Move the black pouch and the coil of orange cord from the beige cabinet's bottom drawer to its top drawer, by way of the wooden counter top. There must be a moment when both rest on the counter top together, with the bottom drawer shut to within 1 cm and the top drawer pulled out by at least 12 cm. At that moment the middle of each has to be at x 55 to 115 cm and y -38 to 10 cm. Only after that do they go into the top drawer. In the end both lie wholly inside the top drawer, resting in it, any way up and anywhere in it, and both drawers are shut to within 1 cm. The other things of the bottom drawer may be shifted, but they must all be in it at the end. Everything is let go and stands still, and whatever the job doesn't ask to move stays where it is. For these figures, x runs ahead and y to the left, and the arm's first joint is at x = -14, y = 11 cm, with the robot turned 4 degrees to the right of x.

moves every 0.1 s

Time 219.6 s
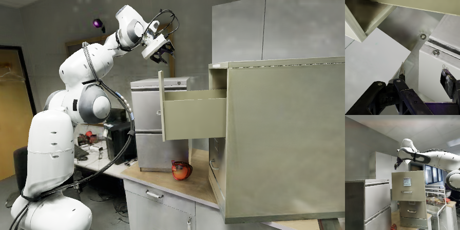C514 R498489518558559557420555524054e423525395

R472506499504510502500
R469511499504511502500
R462513501505512502500
R457519503505512503500
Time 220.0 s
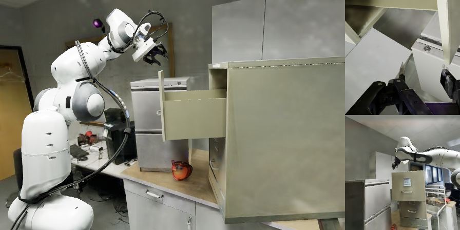C514 R487491520561558554422551535054e418523391

R457525503505512503500
R459529502504512504500
R472524498503510502500
R478528498502511502500
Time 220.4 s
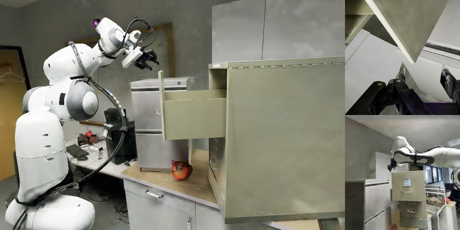C514 R475498523564557551423547543054e414521388

R481533497502512503500
R479539499502513503500
R483531498502510502500
R486533498502510502500
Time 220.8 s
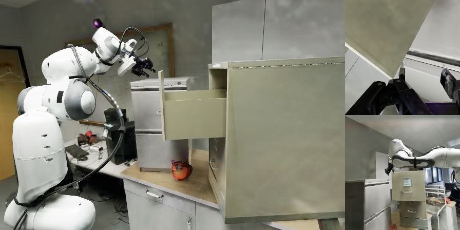C514 R469508525566559547425543551054e412521386

R489535497502511502500
R490541498502512502500
R492532497502510501500
R493533498502510501500
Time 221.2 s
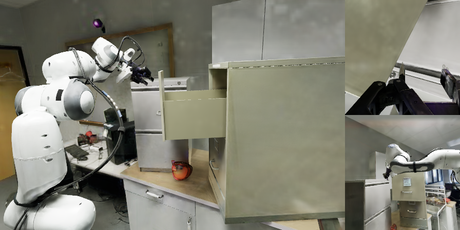C514 R467520526567561542428540557054e411520386

R495535498502511501500
R495540499502512501500
R496531499502509501500
R498532500502509501500
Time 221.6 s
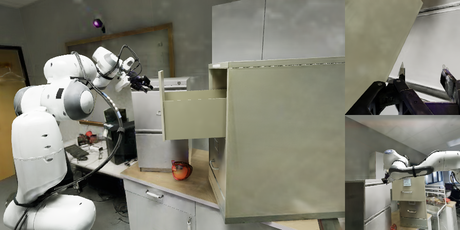C514 R465531526569562538432537563054e411520386

R500534502503510501500
R500540504503511501500
R500531505502509500500
R500533507502508500500
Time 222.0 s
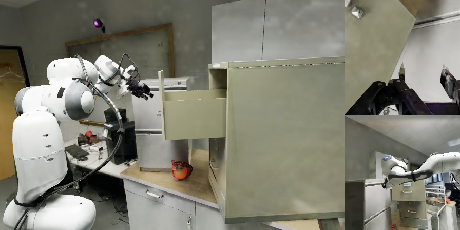C514 R465543526569564533436534569054e411521387

R502535508503509500500
R503540508503509500500
R502531508503507499500
R503532509503507499500
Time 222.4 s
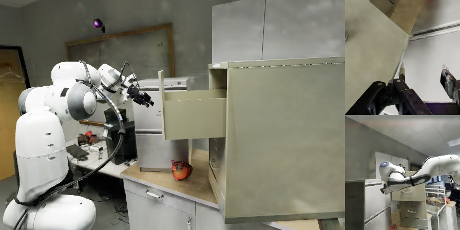C514 R465554527570565529440532573054e411522389

R504534508504508500500
R505539509504509500500
R505530508504507500500
R507532509504507500500
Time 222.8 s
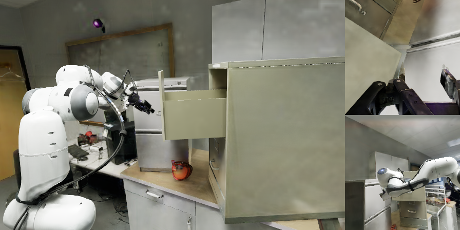C514 R465566528570567525445529578054e411523392

R509533508504508500500
R511539508504508500500
R509530508503507499500
R510532509503507500500
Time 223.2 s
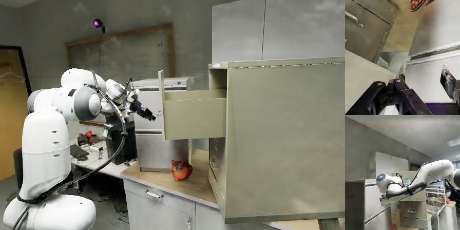C514 R467578528570569521449527582054e412524395

R511534509504507500500
R513539509504508501500
R511530508504506500500
R512532509503506500500
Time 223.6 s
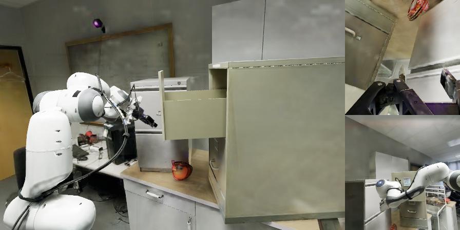C514 R469589529569570518454524585054e413526399

R513534509504507500500
R514539508504508501500
R512531508504506500500
R513533508504506500500
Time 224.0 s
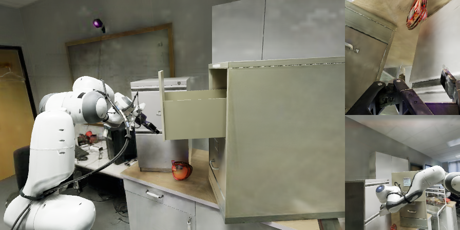C514 R472600530567572515458520589054e415529403

R514535508504507501500
R516539508504508501500
R514531508503506501500
R515533509504506501500
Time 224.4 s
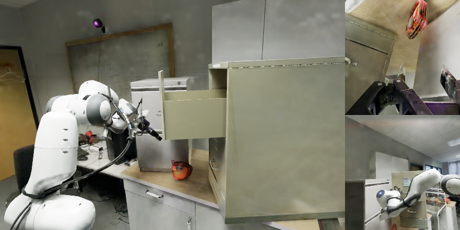C514 R475611530566574513463517591054e417531407

R516535509504507502500
R518539509504508503500
R514531508504507502500
R516532510504507503500
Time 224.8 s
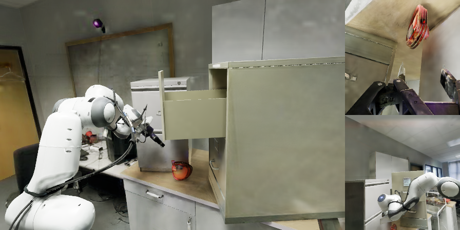C514 R479622529564576511468514594054e419535411

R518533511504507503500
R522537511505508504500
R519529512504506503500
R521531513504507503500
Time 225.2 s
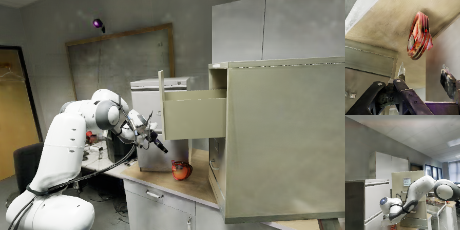C514 R484633529561579509473510596054e422538414

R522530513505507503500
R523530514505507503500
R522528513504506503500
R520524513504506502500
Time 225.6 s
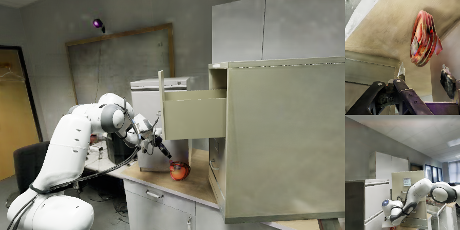C514 R490641529558581509478505597054e425542417

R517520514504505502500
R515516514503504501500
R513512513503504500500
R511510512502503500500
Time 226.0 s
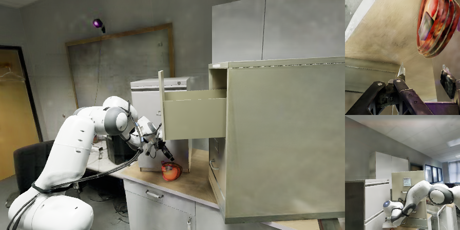C514 R493646530556583509481503598054e428545419

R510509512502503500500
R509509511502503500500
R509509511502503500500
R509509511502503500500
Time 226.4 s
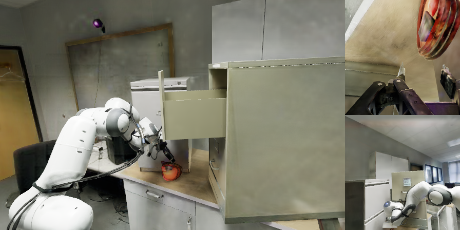C514 R495649530554583509482502598054e429546420

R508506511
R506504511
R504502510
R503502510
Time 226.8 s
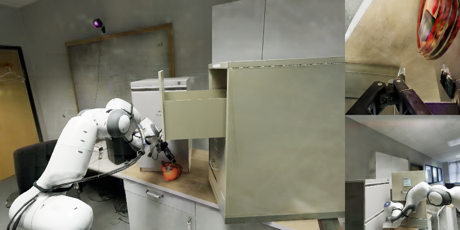C514 R496649531554584509483501599054e429547421

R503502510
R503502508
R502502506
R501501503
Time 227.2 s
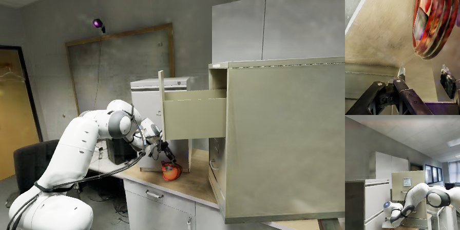C514 R497650533554583509484500599054e430549422

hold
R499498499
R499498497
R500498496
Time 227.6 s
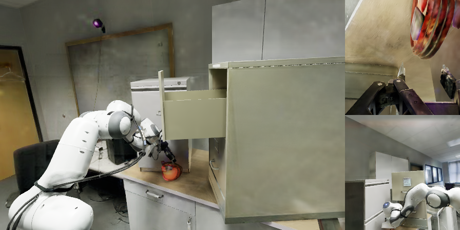C514 R497650534555583509484500599054e429550423

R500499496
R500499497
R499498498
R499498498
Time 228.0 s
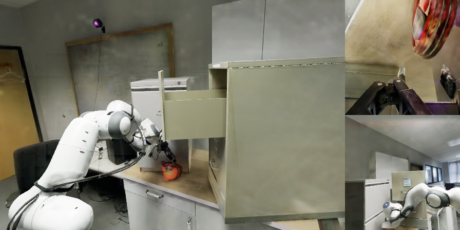C514 R497650533555583509484500599054e429550423

R499498498
R492502499499500505500
R485505499499501509500
R478508500498501514500
R475510502497500517500
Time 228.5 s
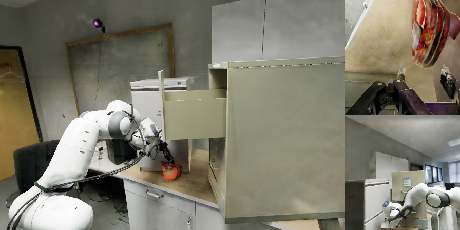C514 R492652533548588506488500599054e430550423

R480515503497500515500
R486519504498499513500
R493526504499498508500
R498531505499498505500
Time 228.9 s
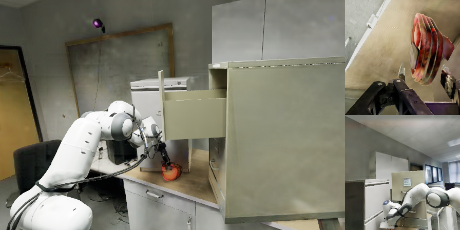C514 R487656532538592503489501599054e431551423

R501530505500498503500
R502527507501498503500
R503518509502498502500
R503510509503498502500
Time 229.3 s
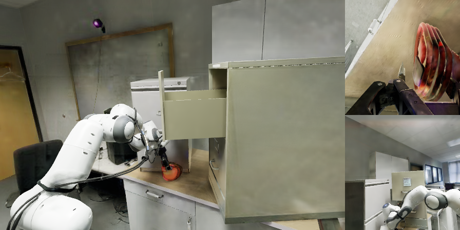C514 R486663531537593501489503599054e432554425

R504505509503498501460
R503503508503498501460
R503503508502498501460
R503504507502498501460
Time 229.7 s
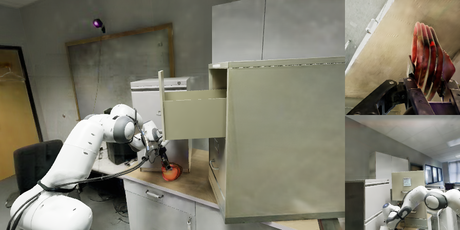C514 R486663532537593503489502599028e432554425

R503505505501498501468
R503505504501498501475
R503505503501498501475
R502505503501499501475
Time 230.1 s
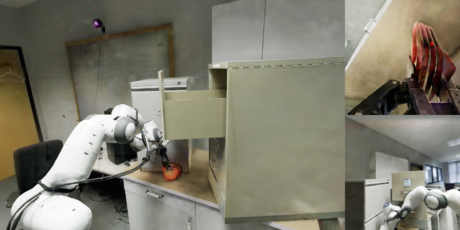C514 R487663533536593504488501599025e433555425

R501505502
R500505502
R499505501
R499505501
R496493499
R492481497
R481466491
